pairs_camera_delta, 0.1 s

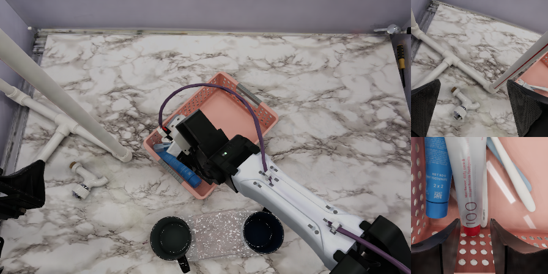R 6 65 715, -28 3 96, 58 -79 19, 38. L -333 57 494, -4 -85 52, 96 -18 -22, 86. Camera 756, 0 -34 -94

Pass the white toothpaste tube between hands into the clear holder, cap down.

R: position x=-4 y=+4 z=+12 rotation rx=-0.5 ry=-1.0 rz=+0.3 grip=+12 | L: position x=+0 y=+0 z=+0
